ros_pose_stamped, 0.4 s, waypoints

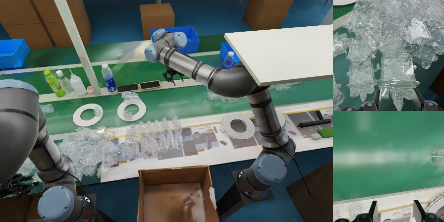R 610 -161 205, -24 -34 -91, 9 -94 33, 52. L 165 630 80, 44 -50 -75, -73 -68 3, 47. Camera -221 47 960, 63 -10 -77, -16 -99 0
right_pose: {position: {x: 0.6103, y: -0.1608, z: 0.2047}, orientation: {x: 0.977, y: 0.022, z: -0.128, w: 0.171}}
right_gripper: {position: 0.0521}
left_pose: {position: {x: 0.1647, y: 0.6305, z: 0.0801}, orientation: {x: 0.860, y: -0.366, z: 0.320, w: 0.154}}
left_gripper: {position: 0.0472}

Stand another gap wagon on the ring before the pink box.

right_pose: {position: {x: 0.6105, y: -0.1607, z: 0.2047}, orientation: {x: 0.977, y: 0.022, z: -0.128, w: 0.172}}
left_pose: {position: {x: 0.1731, y: 0.6291, z: 0.1035}, orientation: {x: 0.922, y: -0.212, z: 0.252, w: 0.204}}
left_gripper: {position: 0.0071}
